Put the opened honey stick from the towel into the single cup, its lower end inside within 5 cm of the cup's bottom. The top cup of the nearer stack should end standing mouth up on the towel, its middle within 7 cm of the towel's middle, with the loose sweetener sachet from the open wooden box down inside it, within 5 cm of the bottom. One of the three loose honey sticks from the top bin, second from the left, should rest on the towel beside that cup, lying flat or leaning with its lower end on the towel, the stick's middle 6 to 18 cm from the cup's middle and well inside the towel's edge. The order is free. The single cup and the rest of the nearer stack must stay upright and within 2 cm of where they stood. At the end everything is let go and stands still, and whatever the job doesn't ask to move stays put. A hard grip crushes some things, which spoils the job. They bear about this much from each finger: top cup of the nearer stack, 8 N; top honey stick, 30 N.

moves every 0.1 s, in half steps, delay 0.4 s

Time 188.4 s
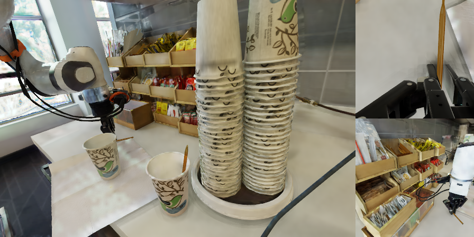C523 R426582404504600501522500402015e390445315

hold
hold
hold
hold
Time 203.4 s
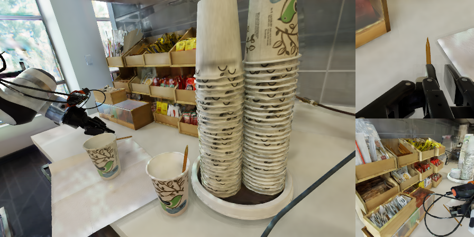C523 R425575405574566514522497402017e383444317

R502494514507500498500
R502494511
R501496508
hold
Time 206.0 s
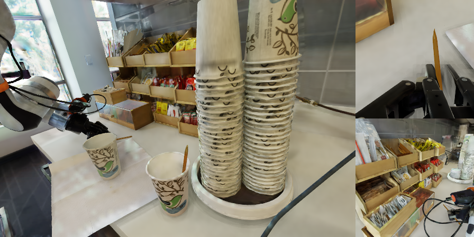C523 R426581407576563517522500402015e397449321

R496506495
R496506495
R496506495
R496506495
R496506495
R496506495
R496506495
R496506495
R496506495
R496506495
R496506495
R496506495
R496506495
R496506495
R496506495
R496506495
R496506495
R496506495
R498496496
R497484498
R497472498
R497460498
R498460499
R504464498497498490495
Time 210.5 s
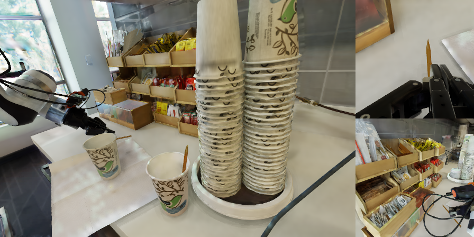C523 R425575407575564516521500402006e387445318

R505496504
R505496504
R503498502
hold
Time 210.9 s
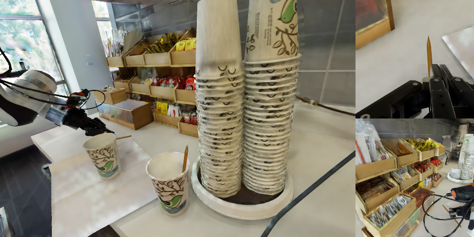C523 R425576407574565516521500402006e388445318

hold
hold
hold
hold
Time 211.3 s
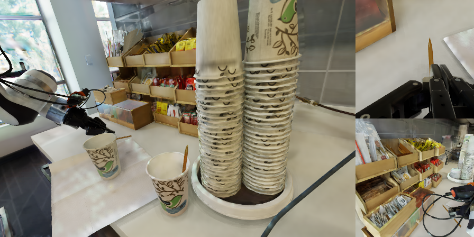C523 R425576407574565516521500402006e388445318

hold
R494502505501500498514
R490506510501500498509
R490514510503500500506
R491520508
R494520505
R495522504
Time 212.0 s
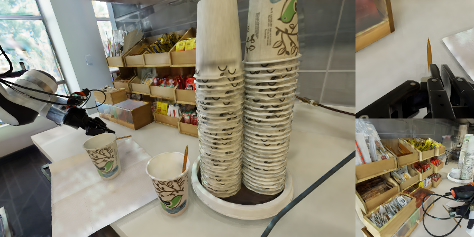C523 R425576407575565515520499402014e389446318

R496522505
R496516505
R494514505
R494510505
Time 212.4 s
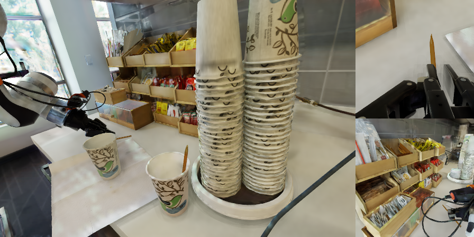C523 R425578408575564515521498402015e393447320

R495508506
R496506505
R496506505
R496506502
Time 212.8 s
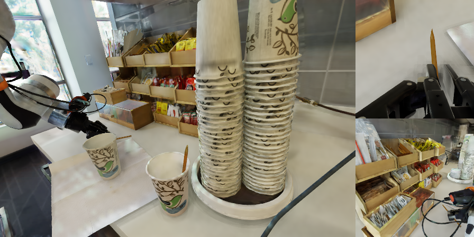C523 R425580407575565515521498402015e397449321

R494506501504502501492
R494506501504502501492
R494506501504502501494
R496506499
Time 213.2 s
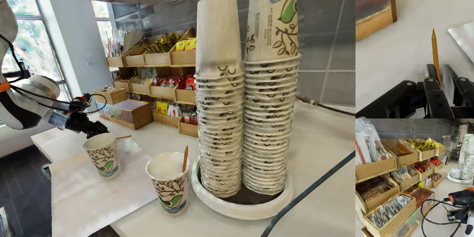C523 R425581408575564515521498402015e398450322

R496506499
R496506499
R496506499
R496506499
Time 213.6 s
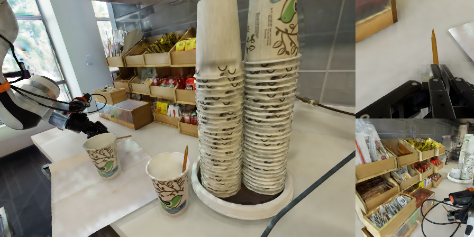C523 R425581408575564515520499402007e398450322

R496506499
R496506499
R496506499
R496506499
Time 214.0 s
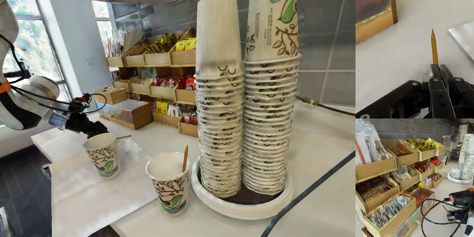C523 R425581408576564516520500402006e398450322

R496506499
R496506499
R496506499
R496506499
R496506499
R496506499
R496506499
R496506499
R496506499
R496506499
R496506499
R496494499
R496482499
R497472498
R497460498
R501460496
R508462493
R509468492495498494500
R508474489495498494500
R508476489495498494500
R508478489495500494500
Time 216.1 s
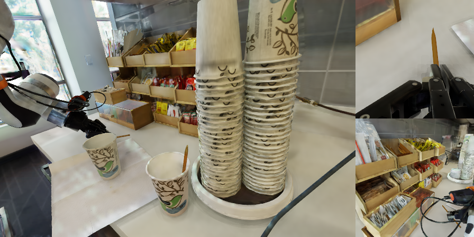C523 R423579409573566516519503402006e397449320

R510478490496500495500
R509480494498500493500
R510484497
R506490499
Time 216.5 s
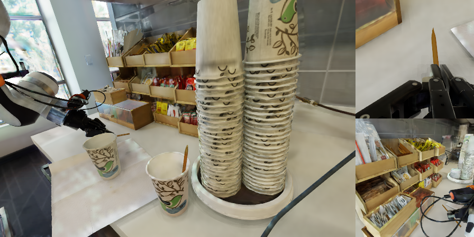C523 R423578409573566516520502402006e394448320

hold
hold
R499504502
R498504503
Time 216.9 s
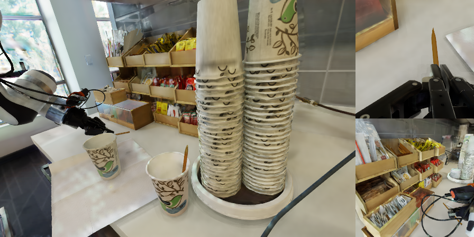C523 R424576408575565515520500402006e390446319

R498504503
R498504503
R498504503
R498504503
R498504503
R499504502
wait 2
R503500502
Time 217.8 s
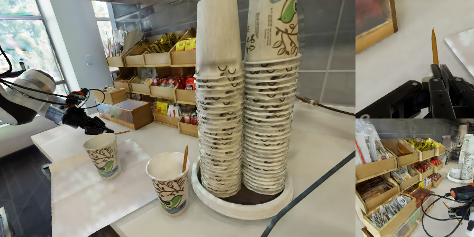C523 R424575408575564515520500402006e389446319

R503498502
R503498502
R502496504
R502498504
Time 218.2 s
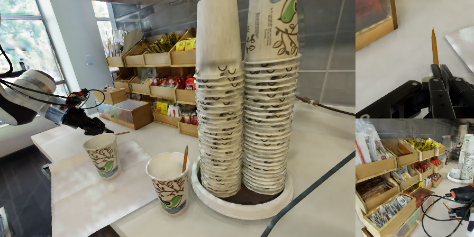C523 R424576408575565515520500402006e390446319

hold
Re496498499
Re494498498
hold
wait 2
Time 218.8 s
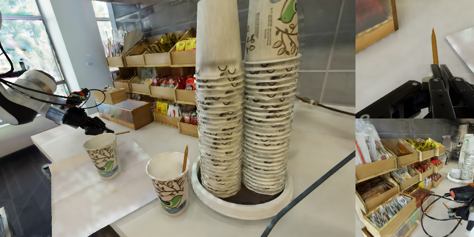C523 R424576408575565515519500402006e390446319

R506494485500502500500
R511490468500506500500
R520492440500512500500
R528492413501518498500
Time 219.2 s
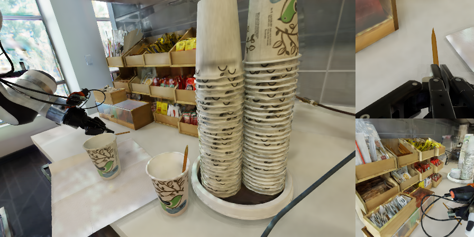C523 R424576408575565515519500402006e390446319

R534492395498520496500
R538490386497520490500
R540488387497520488500
R537488398497518490500
R531490413498516493500
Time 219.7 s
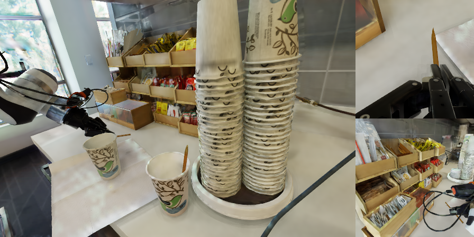C523 R426576403573568511513502401006e382444317

R521496428499512494500
R516504442500510497500
R511510448498508499500
R507512455500508500500
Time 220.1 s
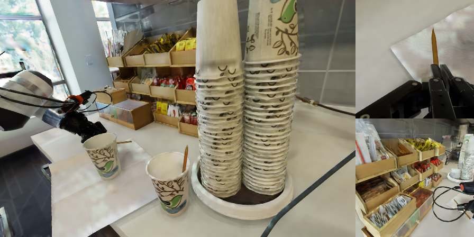C523 R431576389575566503503501400006e364443316

R503512462500506500500
R503516470e499500502
R502520474e512500504
R504524478
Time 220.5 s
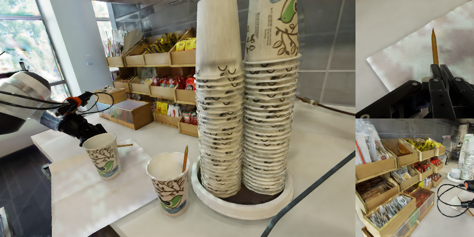C523 R434576383577564499499500400006e358443315

R503528480
R502526481
R499524484
R498518486498502503511
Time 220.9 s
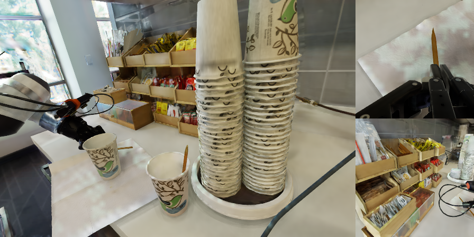C523 R434577380577564499498501400006e358443315

R498514489499502502511
R500510490499502502508
R502510491
R502508491
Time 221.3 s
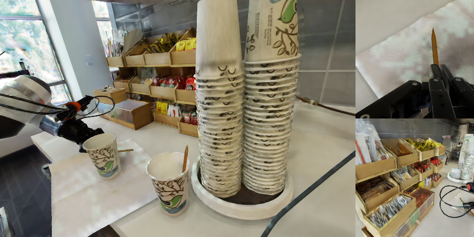C523 R435579379577564498497501400008e361443315

R500508493
R499504494
R498502496
hold
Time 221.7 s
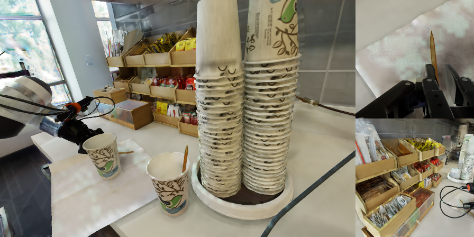C523 R435579379577564498497501400018e362443315

hold
hold
hold
hold
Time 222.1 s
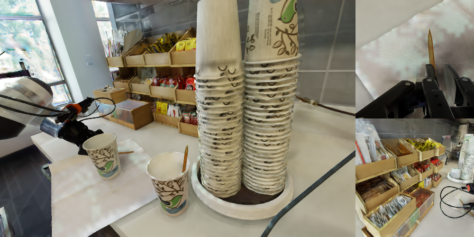C523 R435580378576565497496500400018e363443316

hold
R500498500500500500527
R500498500500500500527
R500498500500500500524
R500498500500500500515
R500498500500500500505
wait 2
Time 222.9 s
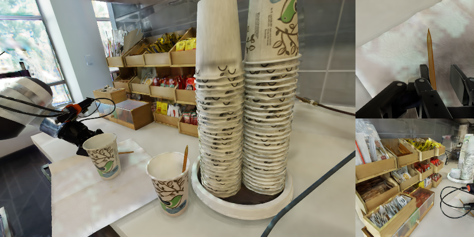C523 R435580378576565497496500400035e363443316

hold
hold
hold
hold
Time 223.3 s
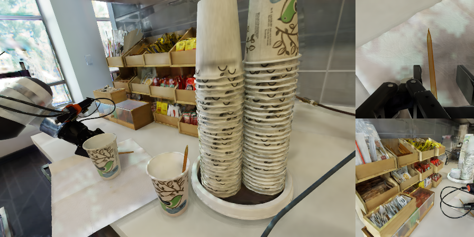C523 R435580378576565497496500400045e363443316

hold
R500504500
R500508500
R500510500
R500512500
R498512506
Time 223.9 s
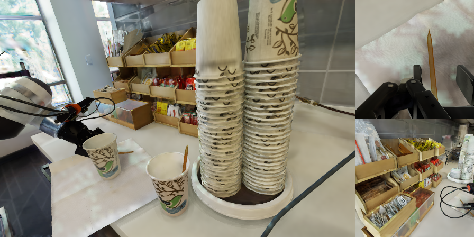C523 R435580378576564497496500400045e362443316

R498510513500496500500
R496510519
R496508525501494498500
R498506526
R497506530
R495506534503494502500
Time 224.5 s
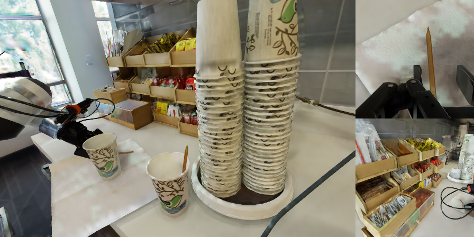C523 R434581378576565497497500400045e363443316

R495506534503494502500
R496506529
R498506523
R500506520
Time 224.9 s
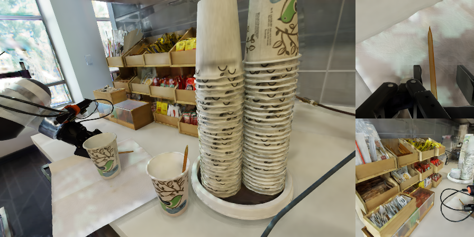C523 R433581379577563499499499400045e365443316

R501506518
R501506518
R501506518
R501506516
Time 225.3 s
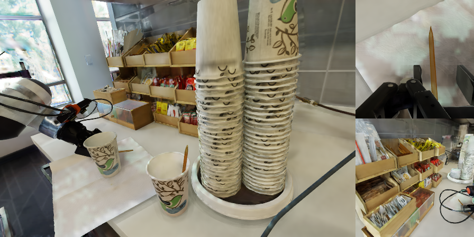C523 R433581381577564500501499400045e366443316

R499506512
R498506506
R496506502
R494506498
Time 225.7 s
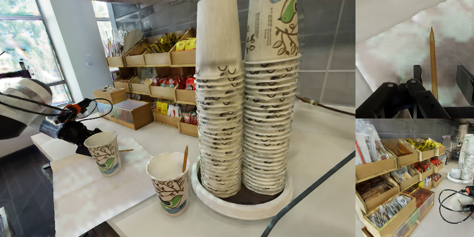C523 R433581382578563501502500400045e368443316

R494506498
R492504497
R492504497
R492504497
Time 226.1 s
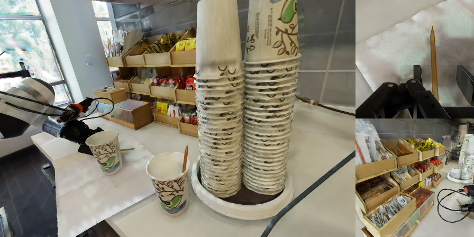C523 R434581383577564501501500400045e372443316

R492504497
R492504497
R492504497
R484504505
R476504512
R466504519
R459506524
R459506524
R459506524
R459506524499504504500
